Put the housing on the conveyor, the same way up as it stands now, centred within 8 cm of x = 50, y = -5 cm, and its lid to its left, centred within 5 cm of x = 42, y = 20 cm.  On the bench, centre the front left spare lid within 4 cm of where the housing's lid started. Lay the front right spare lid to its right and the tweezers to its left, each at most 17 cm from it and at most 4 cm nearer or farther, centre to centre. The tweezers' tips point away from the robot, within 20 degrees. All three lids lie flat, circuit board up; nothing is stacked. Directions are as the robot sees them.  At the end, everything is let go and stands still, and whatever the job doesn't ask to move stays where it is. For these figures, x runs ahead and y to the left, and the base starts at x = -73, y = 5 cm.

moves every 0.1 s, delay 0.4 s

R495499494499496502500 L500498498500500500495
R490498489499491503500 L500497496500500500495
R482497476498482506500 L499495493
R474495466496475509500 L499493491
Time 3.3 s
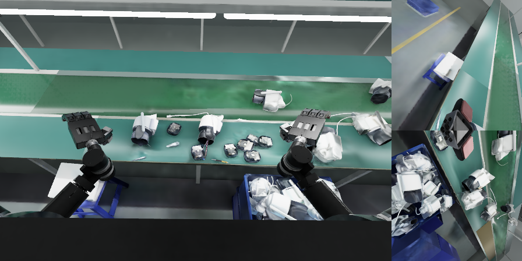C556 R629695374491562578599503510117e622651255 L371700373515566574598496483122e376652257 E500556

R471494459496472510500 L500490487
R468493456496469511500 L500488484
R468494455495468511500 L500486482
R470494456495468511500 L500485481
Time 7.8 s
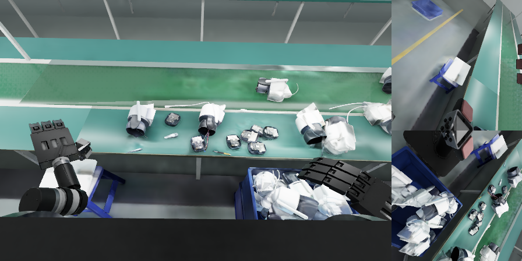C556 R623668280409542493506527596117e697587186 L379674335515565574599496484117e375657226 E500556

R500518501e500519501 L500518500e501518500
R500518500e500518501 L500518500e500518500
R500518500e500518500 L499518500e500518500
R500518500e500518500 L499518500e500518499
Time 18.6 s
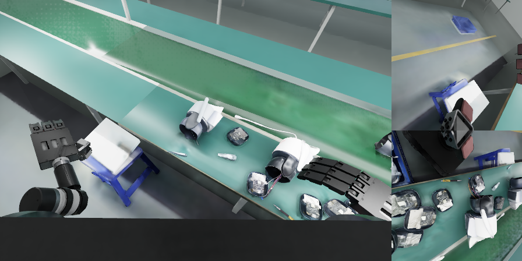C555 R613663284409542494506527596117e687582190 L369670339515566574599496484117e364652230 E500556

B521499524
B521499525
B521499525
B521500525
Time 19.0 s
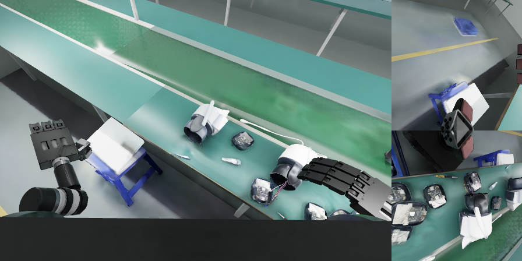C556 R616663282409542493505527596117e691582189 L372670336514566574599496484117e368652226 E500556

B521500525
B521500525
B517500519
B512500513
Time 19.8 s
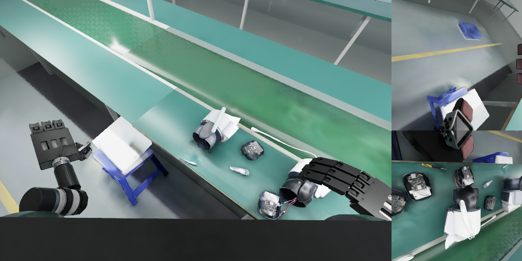C558 R612669282410542493505527596117e688588189 L369676336514566574599496485117e365658226 E500556

hold
hold
E300479
E300479
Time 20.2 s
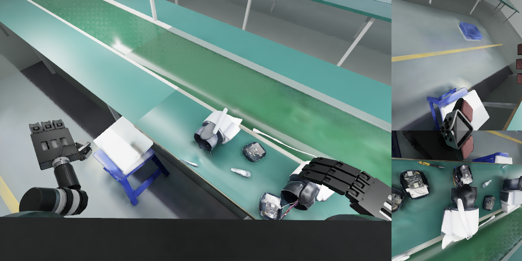C556 R615663280409542494507527596117e688582186 L372669338515566574598496483117e366652228 E497555

E342491
E411499
E474499
hold
hold
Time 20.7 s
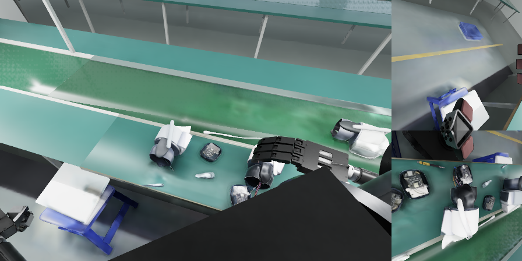C553 R590665318418542461471527592117e693584258 L343671282487566574598496520117e379654178 E478552

R498504507500498499500
R497509513501497497500
R492517528502493494500
R489524539501490491500
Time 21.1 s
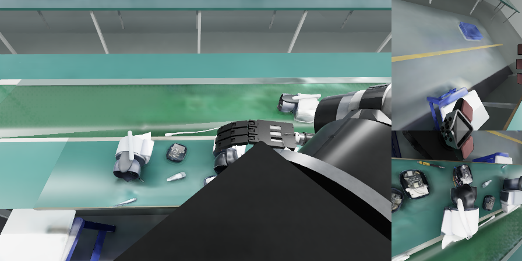C552 R554667344434542438443527578117e671586319 L331673232464566567587496550117e397656145 E460552

R486524547504489490500
R486524547504489491500
R489517536504492494500
R491510524503495497500
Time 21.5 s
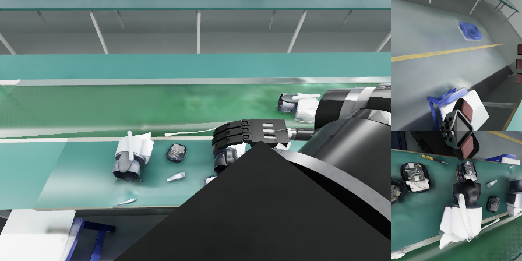C552 R553673351443546432440532573117e668591326 L331673232464566567587496550117e397656144 E460552

R496505510501498498500
R498500503
hold
hold
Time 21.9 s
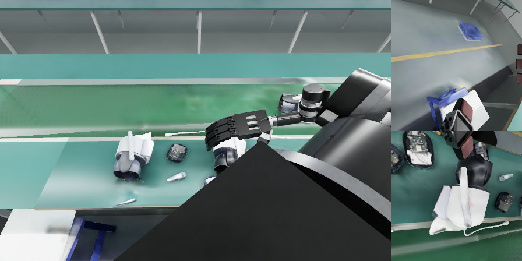C552 R549682367458554427434538565117e661602338 L331673232464566567587496550117e397656144 E460552

hold
R500509500
R500518500
R500530499
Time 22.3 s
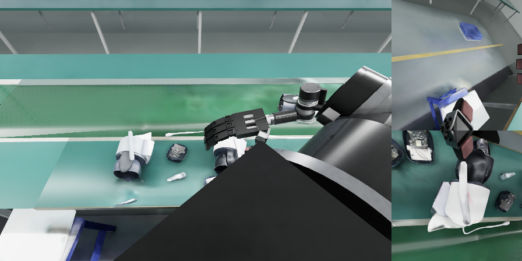C552 R548682368459555427434538565117e659603340 L331673232464566567587496550117e397656145 E460552

R501540498
R500542498
R500541498
R499531498
R499522499
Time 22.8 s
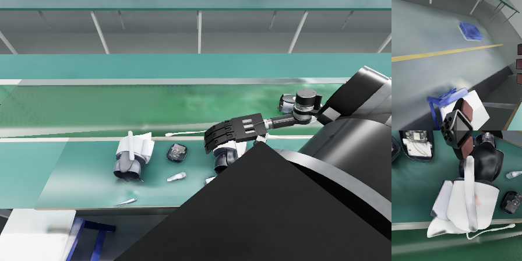C552 R548692368460555427434538565117e656610338 L331673232464566567587496550117e397656145 E460552

R497511500500500500488
R493502501500500500488
R494499501500500501496
R497499500500500501494
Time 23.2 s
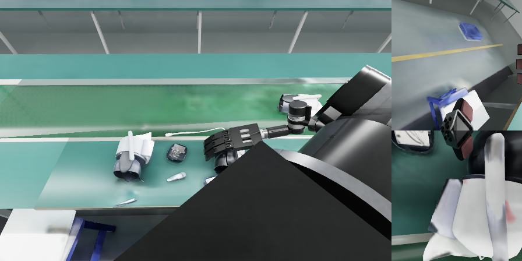C552 R549707368460555427434538565117e651620336 L331673232464566567587496550117e397656145 E460552

R499499500500500500494
R499497500500500500495
R500496501500500500495
R500495501
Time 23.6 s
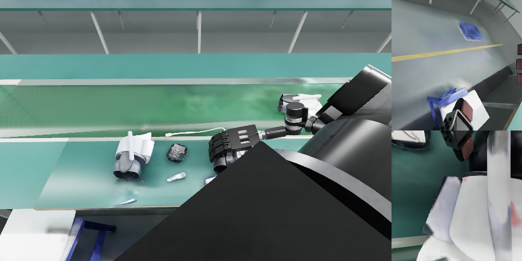C552 R547708368459555427434538565101e649622336 L331673232464566567587496550117e397656145 E460552

R500497500
hold
hold
hold
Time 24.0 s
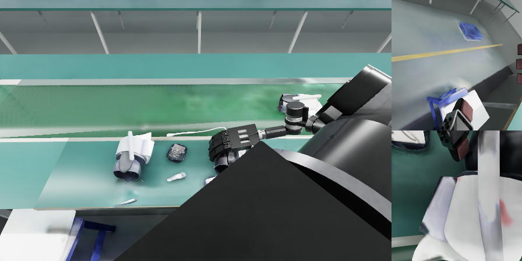C552 R546707368459554427434538565091e649622336 L331673232464566567587496550117e397656145 E460552

hold
R500491503
R500482506
R500479507
R500479506
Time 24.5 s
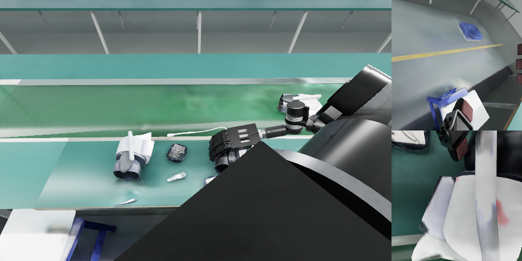C552 R546706368459555427434538565091e650621337 L331673232464566567587496550117e397656145 E460552

R501489503
R501498501
hold
hold
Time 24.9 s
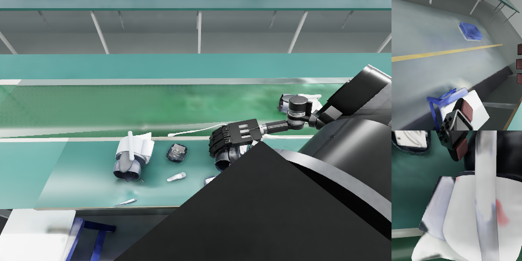C552 R546699370459554427434538565091e652618338 L331673232464566567587496550117e397656145 E460552

hold
R499500507500502500500
R498500514
R497501528500505500500
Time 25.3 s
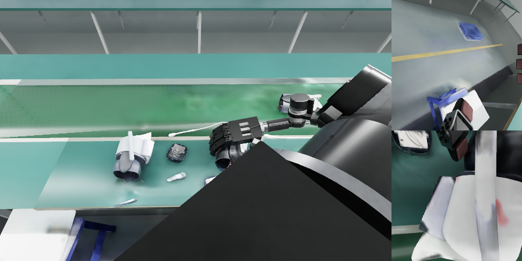C552 R546697370459554427434538565091e653616339 L331673232464566567587496550117e397656145 E460552

R496501540500508500500
R495501549501510500500
R494501554501511500500
R493500555500510500500
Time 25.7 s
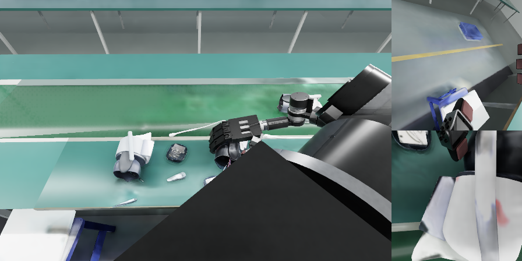C552 R546697375457554428436538567090e651617340 L331673232464566567587496550117e397656145 E460552

R493500555500510500500
R493500556500511500500
R493501556500511501500
R493500556501510501500
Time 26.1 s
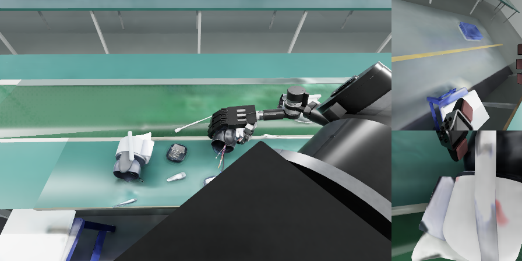C552 R545698396447555435447538576090e645621344 L331673232464566567587496550117e397656145 E460552

R493500555501510500500
R493503553500510500500
R492506551500510500500
R494517532500506500500
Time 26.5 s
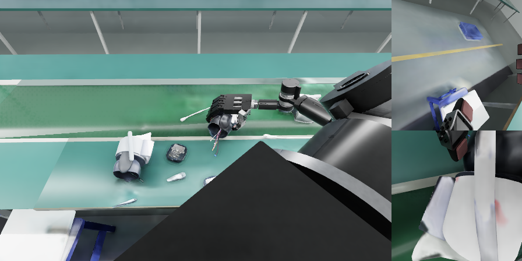C551 R544696422438555444459538583090e637623354 L334670232464566566586496551117e400653145 E460552

R496526513500503501500
R498523504
R498516500
R499508500
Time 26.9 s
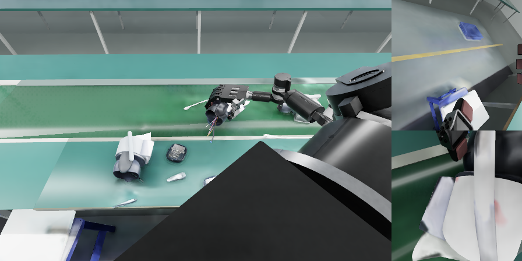C551 R542698444431555453471538588090e624626362 L334670232464566566586496551117e401653145 E460552

R500500500500500500500 B500500500
R500500500500500500500
R501500501
R499496500
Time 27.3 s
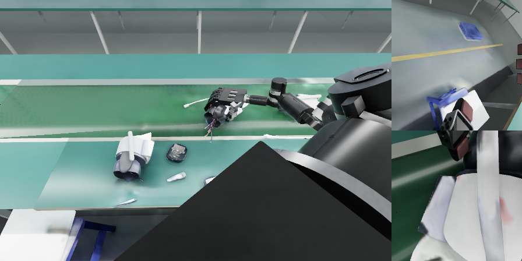C552 R543707443429554455473538588091e618629361 L334672231464566566586496550117e400654144 E460552

Re501500500
hold
hold
hold
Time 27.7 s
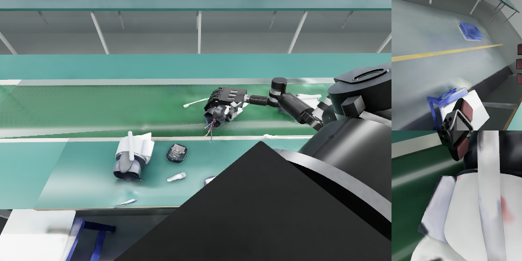C552 R543706443429554455473538589090e618629361 L334672231464566566586496550117e400654144 E460552

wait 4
R503501498500500500528
R506502495500499499528
R505501497500499499509
R502500499
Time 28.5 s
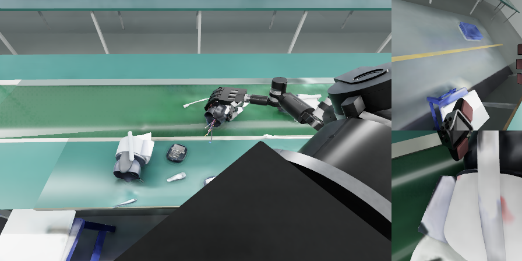C552 R543706443429554455473538589090e618629361 L334672231464566566586496550117e400654144 E460552

hold
hold
R501493500
R501486500501501501500
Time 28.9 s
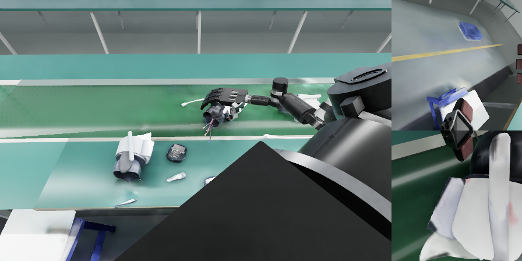C552 R544706442430555455473538588117e620629360 L334672231464566566586496550117e400654144 E460552

R501472501502500503500
R501459500502500504500
R501452495503499504500
R501450488504498504500
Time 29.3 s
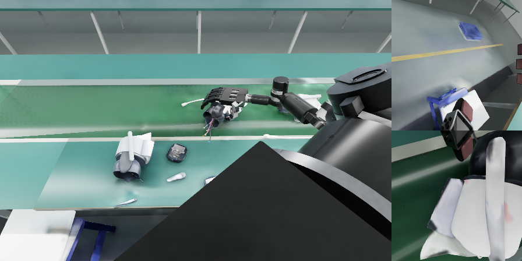C552 R544704442429555455473538589117e622628360 L334672231464566566586496550117e400654144 E460552

R499472465507493503500
R497495443509489501500
R496503435508489501500
R496504435508489501500
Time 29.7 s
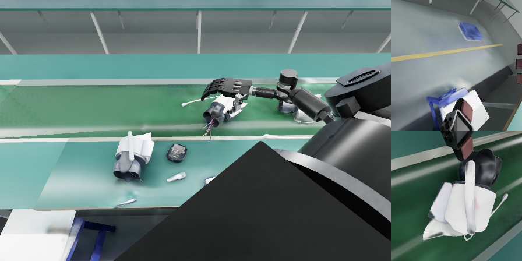C552 R544686441426552456470533590117e633624356 L334672231464566566586496550117e400654144 E460552

R495506436508489500500
R495508437508489500500
R495511439508489500500
R495513440507490499500
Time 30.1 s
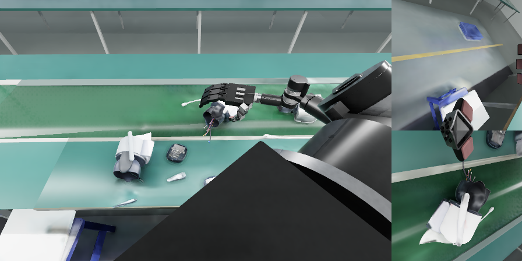C552 R542681421431556454458521588117e644621347 L334672231464566566586496550117e400654144 E460552

R495516442507491499495
R495518444508492499495
R495519444507492498500
R495520444507492498500
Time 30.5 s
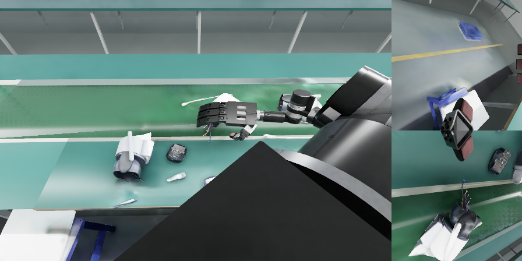C551 R538684394441563450441508581117e651619338 L334670232464566566586496551117e401653145 E460552

R495520445508492499494
R495520445507492499494
R495518449506492498500
R495516454506493498500
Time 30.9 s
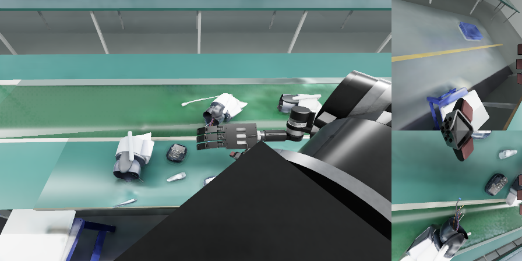C551 R536690373448570451433501574112e654620329 L334670232464566566586496551117e401653145 E460552

R497511468504496499500
R498507479502497500500
R499504490
R500501497
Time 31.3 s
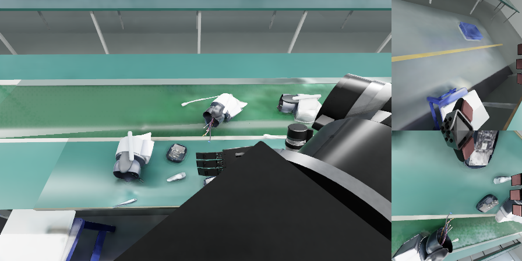C551 R533699349456578455423494564106e654623320 L334670232464566566586496551117e401653145 E460552

hold
hold
hold
hold
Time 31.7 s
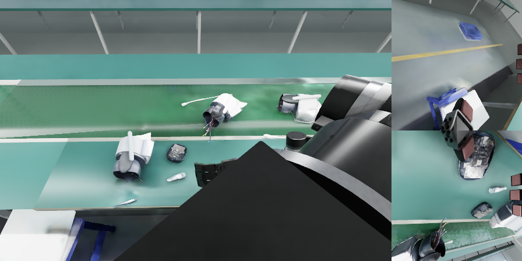C551 R533702341458579456421492561105e653624317 L334670232464566566586496551117e401653145 E460552

R500509500
R500518500
R499530499
R499539498
R499532498
R499522499
R497511500500500500486
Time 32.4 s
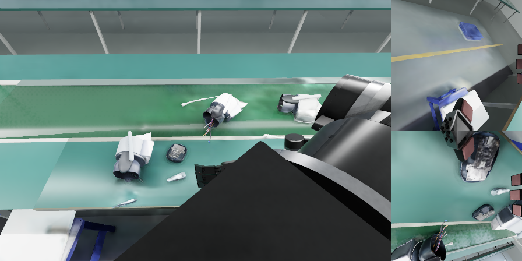C551 R533708341458579456421492561106e651627316 L334670232464566566586496551117e401653145 E460552

R495503499500500500486
R497500499500500500491
R498500499500500500490
hold
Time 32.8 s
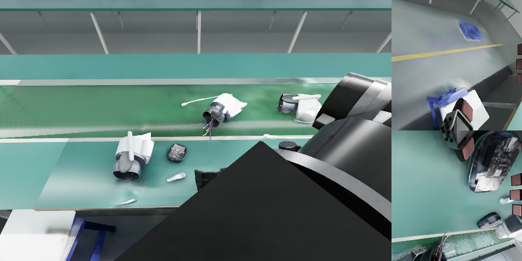C551 R532719341458579456421492561098e645633314 L334670232464566566586496551117e401653145 E460552

hold
hold
hold
hold
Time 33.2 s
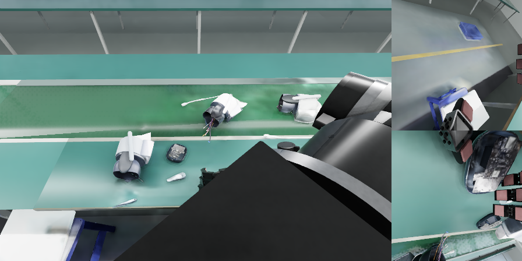C551 R531719341458580456421492561082e644634314 L334670232464566566586496551117e401653145 E460552

R500495500
R501491500
R503484501
R503477501
R503481501
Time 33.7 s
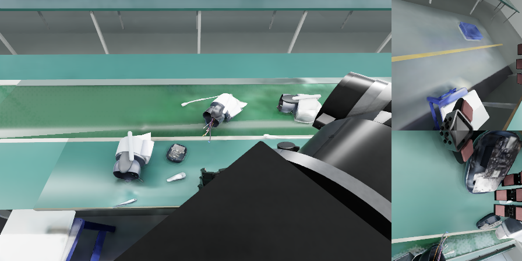C551 R531719341458579456421492561082e644634314 L334670232464566566586496551117e401653145 E460552

R503488500
R501494500
hold
hold
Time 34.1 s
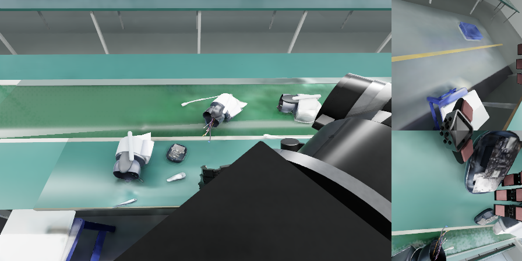C551 R532712341458579456421492561082e648630314 L334670232464566566586496551117e401653145 E460552

hold
R497500507500502500500
R494500514500504500500
R487500527500507500500
